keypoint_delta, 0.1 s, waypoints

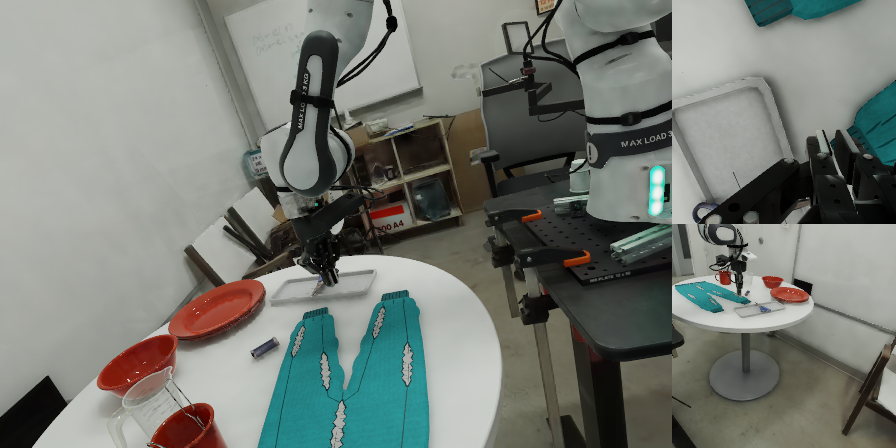R -128 367 783, 2 100 -2, -62 0 -79, 12. Camera 439, -10 30 95, 95 30 0

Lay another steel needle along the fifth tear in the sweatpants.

R499492526500499506501499495
